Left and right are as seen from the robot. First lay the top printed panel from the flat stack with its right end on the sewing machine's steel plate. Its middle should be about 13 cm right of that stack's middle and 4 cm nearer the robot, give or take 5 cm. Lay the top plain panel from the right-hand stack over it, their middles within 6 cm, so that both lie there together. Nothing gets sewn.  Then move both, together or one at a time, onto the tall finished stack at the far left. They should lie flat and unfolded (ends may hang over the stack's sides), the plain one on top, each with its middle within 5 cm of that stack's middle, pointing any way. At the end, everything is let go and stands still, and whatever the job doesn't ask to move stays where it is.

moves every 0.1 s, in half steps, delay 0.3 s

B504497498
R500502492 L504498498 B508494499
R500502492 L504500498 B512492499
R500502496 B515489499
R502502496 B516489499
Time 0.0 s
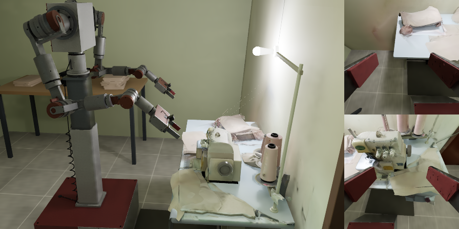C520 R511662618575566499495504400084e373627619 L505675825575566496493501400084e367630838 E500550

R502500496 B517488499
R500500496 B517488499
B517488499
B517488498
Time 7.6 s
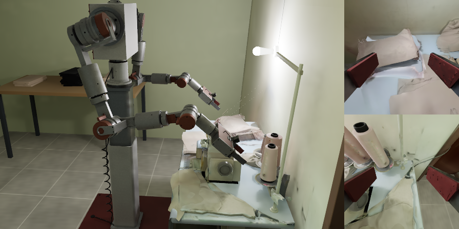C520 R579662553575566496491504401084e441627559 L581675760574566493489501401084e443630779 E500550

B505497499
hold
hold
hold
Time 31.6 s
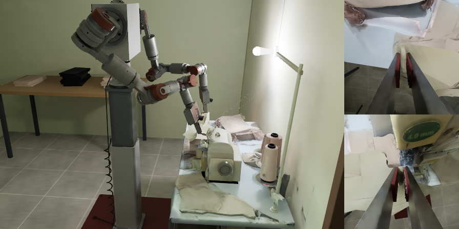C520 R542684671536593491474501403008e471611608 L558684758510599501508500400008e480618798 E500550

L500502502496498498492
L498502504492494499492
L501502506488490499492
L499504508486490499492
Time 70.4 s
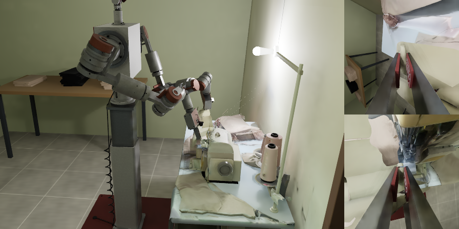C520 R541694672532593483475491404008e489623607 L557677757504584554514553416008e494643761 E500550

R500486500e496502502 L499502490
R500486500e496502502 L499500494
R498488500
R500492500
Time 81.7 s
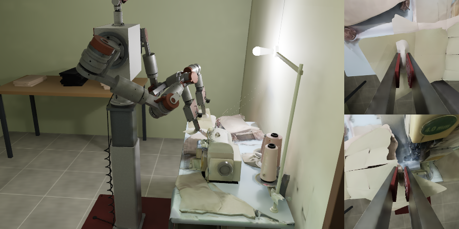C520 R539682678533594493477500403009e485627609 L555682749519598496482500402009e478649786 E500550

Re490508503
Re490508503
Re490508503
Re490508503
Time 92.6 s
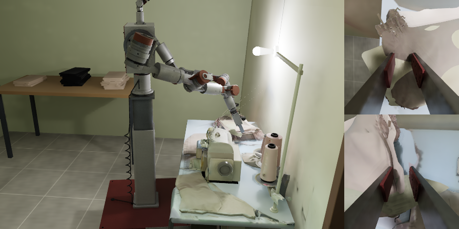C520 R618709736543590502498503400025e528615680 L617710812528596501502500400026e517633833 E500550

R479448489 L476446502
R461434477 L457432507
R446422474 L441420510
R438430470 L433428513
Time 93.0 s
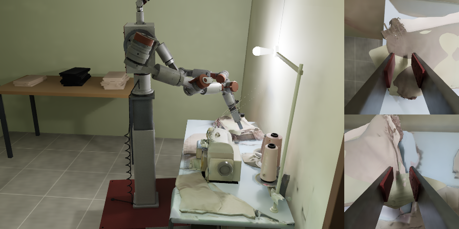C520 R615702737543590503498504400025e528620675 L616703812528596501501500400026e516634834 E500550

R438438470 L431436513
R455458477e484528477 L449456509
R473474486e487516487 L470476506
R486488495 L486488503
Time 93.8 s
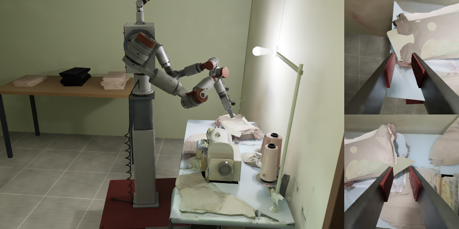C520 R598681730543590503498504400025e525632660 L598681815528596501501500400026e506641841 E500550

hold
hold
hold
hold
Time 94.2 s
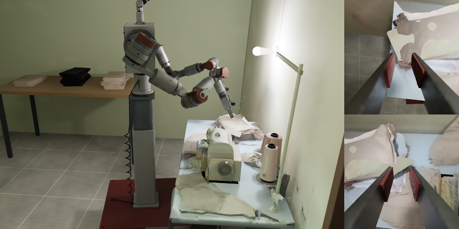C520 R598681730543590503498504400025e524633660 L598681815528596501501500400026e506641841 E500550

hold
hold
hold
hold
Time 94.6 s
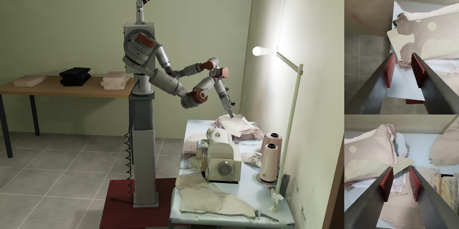C520 R598681730543590503498504400025e524633660 L598681815528596501501500400026e506641841 E500550

hold
hold
hold
hold
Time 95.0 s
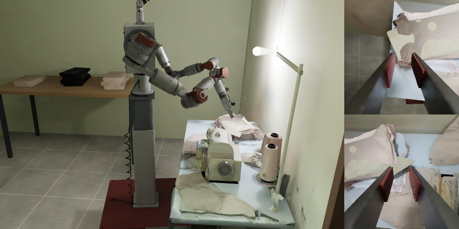C520 R598681730543590503498504400025e524633660 L598681815528596501501500400026e506641841 E500550

done
